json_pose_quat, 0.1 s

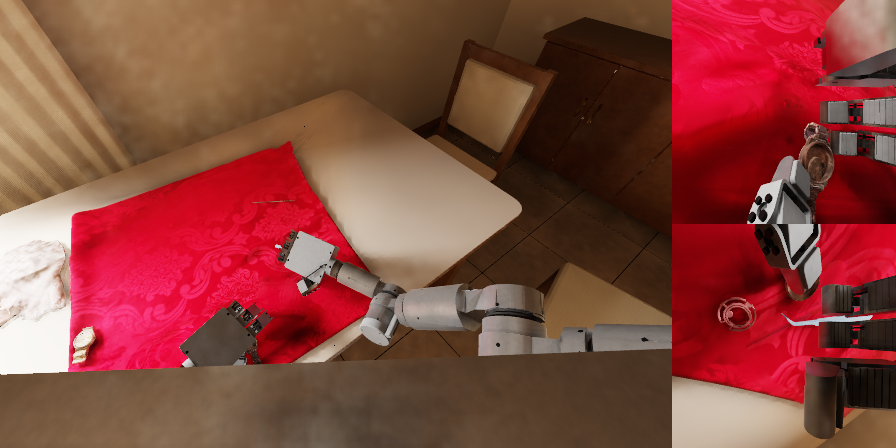R 476 84 18, 35 -4 -94, -81 -52 -28, 12, tips -60 -79 125, -60 -96 120, -36 -111 119, -6 -90 64. L 271 219 22, 9 13 -99, 97 -25 6, 30, tips -56 89 122, -63 132 123, -33 140 123, -11 105 32. Base. Camera 55 3 720, 62 -1 -78, -3 -100 -2
{"right": {"position": [0.476, 0.084, 0.018], "rotation": [0.070, -0.857, 0.483, -0.162], "gripper": 0.012, "thumb": [-0.060, -0.079, 0.125], "index": [-0.060, -0.096, 0.120], "middle": [-0.036, -0.111, 0.119], "ring": [-0.006, -0.090, 0.064]}, "left": {"position": [0.271, 0.219, 0.022], "rotation": [0.022, -0.787, -0.612, -0.076], "gripper": 0.030, "thumb": [-0.056, 0.089, 0.122], "index": [-0.063, 0.132, 0.123], "middle": [-0.033, 0.140, 0.123], "ring": [-0.011, 0.105, 0.032]}, "base": [0.000, 0.000, 0.000]}

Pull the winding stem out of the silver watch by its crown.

{"right": {"gripper": 0.015, "thumb": [-0.060, -0.080, 0.124]}, "left": {"gripper": 0.028, "thumb": [-0.056, 0.089, 0.123]}}
